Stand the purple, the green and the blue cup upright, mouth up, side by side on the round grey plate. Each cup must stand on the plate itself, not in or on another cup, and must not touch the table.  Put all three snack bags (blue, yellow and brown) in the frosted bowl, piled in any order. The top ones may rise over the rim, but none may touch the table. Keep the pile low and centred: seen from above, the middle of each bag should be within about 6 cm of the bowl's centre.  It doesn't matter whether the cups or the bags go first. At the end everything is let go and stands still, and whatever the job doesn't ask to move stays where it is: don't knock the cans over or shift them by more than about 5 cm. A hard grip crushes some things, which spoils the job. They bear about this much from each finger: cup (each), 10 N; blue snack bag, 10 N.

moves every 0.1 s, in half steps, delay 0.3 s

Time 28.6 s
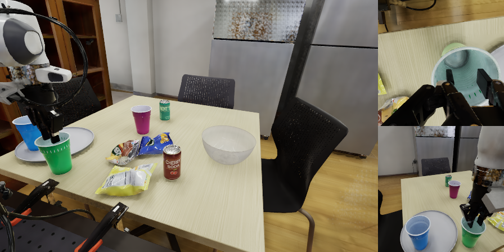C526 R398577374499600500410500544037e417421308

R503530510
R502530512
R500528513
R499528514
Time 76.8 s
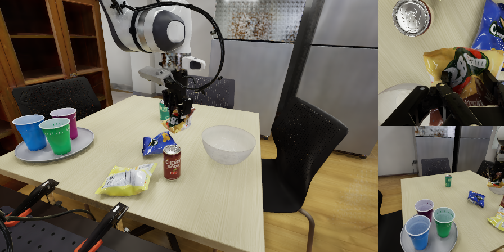C526 R494568396503600499437502578047e443429318

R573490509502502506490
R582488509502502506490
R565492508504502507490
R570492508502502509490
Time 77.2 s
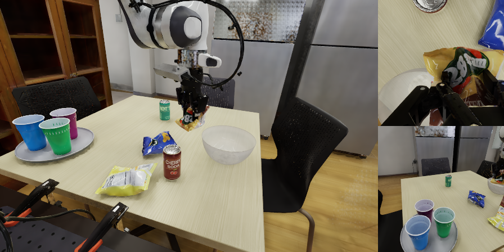C526 R505566395503600499440503580047e447431319

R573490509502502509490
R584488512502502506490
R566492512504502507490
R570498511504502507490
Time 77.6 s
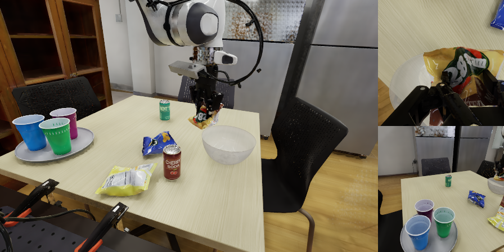C526 R517564395503600499442503582047e451433320

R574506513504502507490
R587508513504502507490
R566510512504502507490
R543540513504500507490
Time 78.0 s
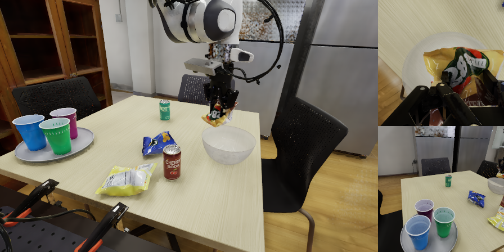C526 R528562395503600498445503584047e455437322

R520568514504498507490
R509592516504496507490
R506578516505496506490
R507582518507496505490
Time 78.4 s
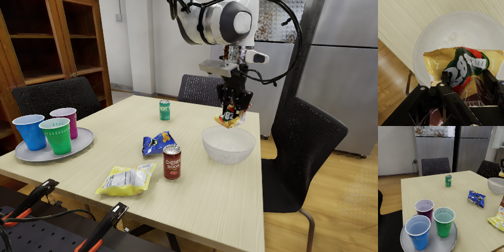C526 R538563395503600498448503585047e460442324

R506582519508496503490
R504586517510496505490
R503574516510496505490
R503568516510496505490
